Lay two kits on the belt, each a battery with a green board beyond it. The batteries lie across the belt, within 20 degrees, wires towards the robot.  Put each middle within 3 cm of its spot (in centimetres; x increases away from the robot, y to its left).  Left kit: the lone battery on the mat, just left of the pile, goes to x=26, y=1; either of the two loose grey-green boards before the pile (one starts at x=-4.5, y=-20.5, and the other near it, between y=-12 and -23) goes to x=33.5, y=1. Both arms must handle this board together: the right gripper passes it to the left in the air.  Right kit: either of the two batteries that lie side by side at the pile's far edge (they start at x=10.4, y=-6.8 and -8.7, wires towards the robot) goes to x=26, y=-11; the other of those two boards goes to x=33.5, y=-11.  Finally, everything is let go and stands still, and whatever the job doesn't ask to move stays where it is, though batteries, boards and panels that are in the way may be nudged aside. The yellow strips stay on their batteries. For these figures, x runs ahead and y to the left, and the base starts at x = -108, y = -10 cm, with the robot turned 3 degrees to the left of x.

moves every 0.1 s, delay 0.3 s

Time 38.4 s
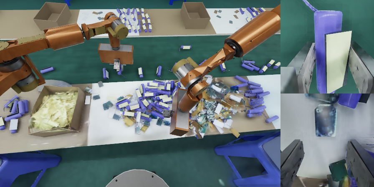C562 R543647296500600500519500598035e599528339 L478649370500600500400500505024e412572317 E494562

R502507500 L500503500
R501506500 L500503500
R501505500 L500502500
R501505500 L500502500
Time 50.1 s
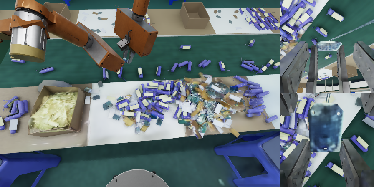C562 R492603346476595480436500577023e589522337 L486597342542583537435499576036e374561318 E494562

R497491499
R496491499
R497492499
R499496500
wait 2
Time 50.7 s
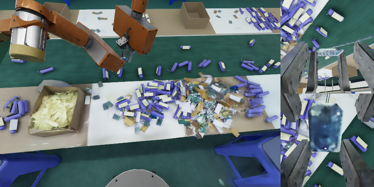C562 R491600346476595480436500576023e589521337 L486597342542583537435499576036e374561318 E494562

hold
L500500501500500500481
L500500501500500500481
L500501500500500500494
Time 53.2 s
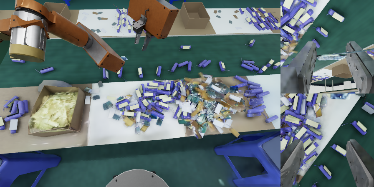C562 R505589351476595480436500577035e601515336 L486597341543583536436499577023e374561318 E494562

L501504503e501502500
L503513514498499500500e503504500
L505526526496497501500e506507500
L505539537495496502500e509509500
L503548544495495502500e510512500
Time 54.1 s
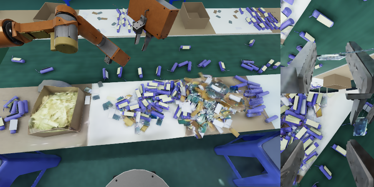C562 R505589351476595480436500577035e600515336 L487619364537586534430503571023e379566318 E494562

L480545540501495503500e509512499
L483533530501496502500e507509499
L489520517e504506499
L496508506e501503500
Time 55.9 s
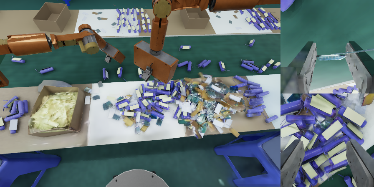C562 R520627324503599490422509562035e599533340 L476646389529588537422499563023e384573317 E494562

R514526456503490503500e500530500
R509518466502493504500e501523499
R505509480501496503500e500513500
R502503493e500505500
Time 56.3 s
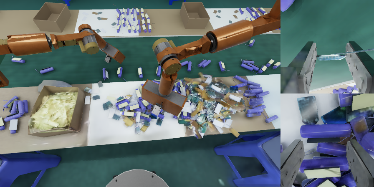C562 R529642303503600499412503547035e599547341 L476646389529588537422499563023e384573317 E494562

hold
hold
hold
hold
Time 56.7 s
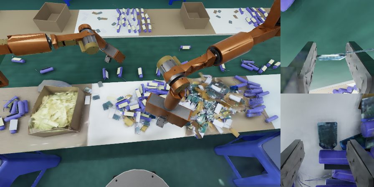C562 R530645298500600499410500544035e599552340 L476646389529588537422499563023e384573317 E494562

R499506498 L500504499
R498510497500499500500 L500506499
R498510497 L500506500
R498509497500499499500 L500505500
R498508498 L500505499
R499507498500498500500 L500505500e501495502
R499507498 L500504500e502493503
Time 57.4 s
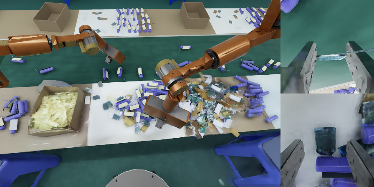C562 R529648297500600500410500543034e598554340 L477647389530588537422500563023e384573317 E494562

R499506498 L500503500
R499505498e497498500 L500504500
R499505498e496497500 L500503500
R499504499 L500502500
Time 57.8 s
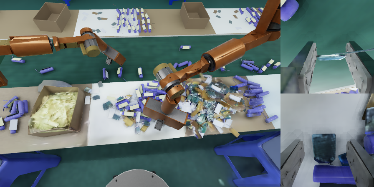C562 R528651296500600500409500542034e596555340 L477649389530588537423500563023e384572317 E494562

R499503499 L500504499
R500503500 L500505500
R500503500 L500505500e501495502
R500503500 L500504499e501494502
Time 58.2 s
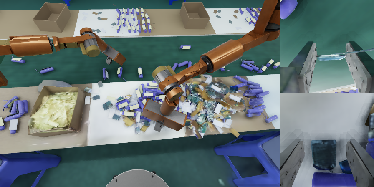C562 R528652296500600500409500541034e595555340 L477649389530588537423500563023e384572318 E494562

R500503500 L500503500
R500503499 L499503500
R500502499 L500503500
R500502500 L500503500
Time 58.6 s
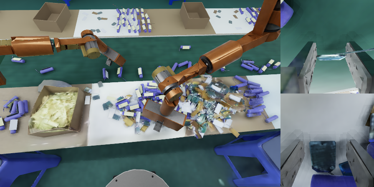C562 R528653296500600500409500542034e595556340 L476651389529588537423499563023e385571318 E494562

R500503500 L500504500
R500503500e498496501 L500504499
R500502500e498495501 L500503499
R500501500 L500504500e502495502
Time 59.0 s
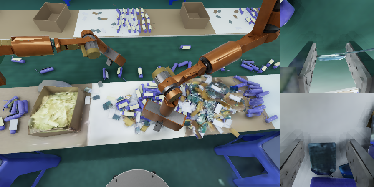C562 R528654296500600500409500542034e595556340 L477652389530588537423500563023e385571318 E494562

R500502499 L500504500e502494502
R500503499 L499503500
R500502500 L500502500
hold
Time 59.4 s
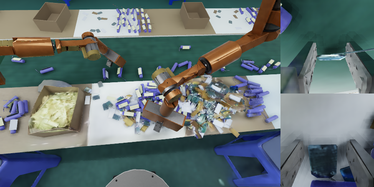C562 R528655296500600500409500541034e594555340 L476654389529588537423499564023e385571318 E494562

hold
hold
hold
R500502500
R500503500
R500500500
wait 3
R500502500500500500484 L500502500500500500514
R500502500500500500484 L499502500500500500513
R500501500500500500494
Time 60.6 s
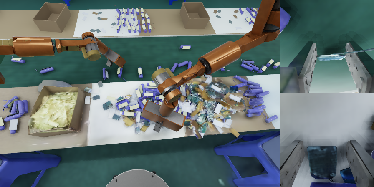C562 R528655296500600500409500542034e594556340 L476654389529588537423499563023e385571318 E494562

R501501499500500500495
R499497496500500500495 L499497499
R497494493500500500505 L498493499
R498480495 L495485499
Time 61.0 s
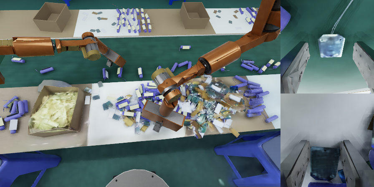C562 R528655296500600500409500542024e594555340 L477654389530588537423499563036e385570318 E494562

R499468499 L492478498e489482503
R499459510 L482471493e476478501
R500454519 L473466488
R496455529 L470466487
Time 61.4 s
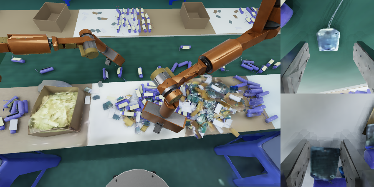C562 R527648294500600500409500541024e594550340 L475647388530588537423500563036e380567318 E494562

R493458535e514466500 L470468488
R492461539e512470499 L475469491
R491463540 L480468494
R495480523 L489482497
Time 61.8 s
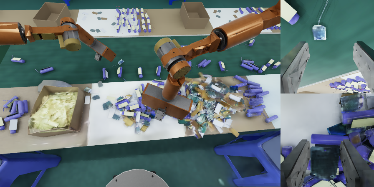C562 R526629305500600500409500541024e599538340 L463633382529588537423499564036e368558317 E494562

R499496505 L497496500
hold
hold
hold
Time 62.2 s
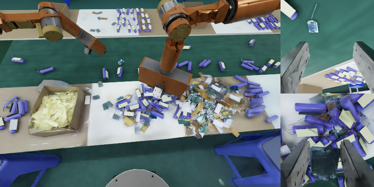C562 R523619316500600501409499542024e602530340 L458624381529588538422499563036e361554315 E494562

R498501502e499502500
R491503508499503501500e496504501
R483506517499506502500e492506501
R477509526499508502500e488508501
R472511533499510502500e485511500
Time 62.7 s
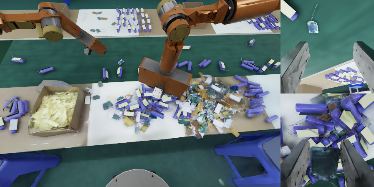C562 R522619317500600500410500544024e601531340 L458624381529588538422499563036e361554315 E494562

R469514539500512503500e483514500
R469517544500513504500e482516500
R471519549500515503500e481517499
R475521553500516503500e479517498
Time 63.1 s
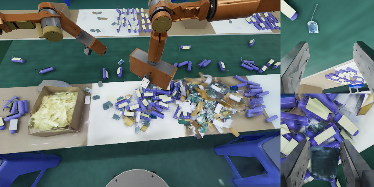C562 R511624331496600500418497557024e595535340 L458624381529588538422499563036e361554315 E494562

R480523555501516503500e479518497
R485524555501516502500e479519496
R491525552501515501500e479519496
R497525549502514501500e480517495
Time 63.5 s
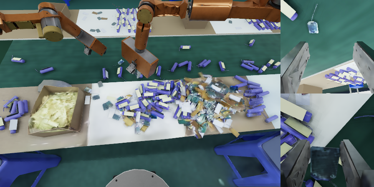C562 R500632355491600502434492575024e587542339 L458624381529588538422499563036e361554315 E494562

R502524545502514501500e483516495
R505522539502513500500e484515495
R507520533502510500500e485514495
R507516525501508500500e488511496
